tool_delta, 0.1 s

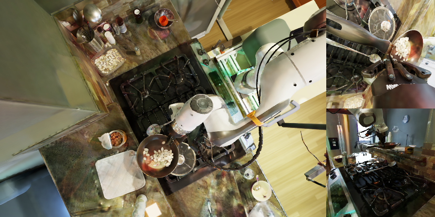R 28 818 -90, -27 88 -40, -44 -48 -75, 4. Camera 1058, 0 100 6, 100 0 0

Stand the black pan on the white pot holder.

R473550527502502500497
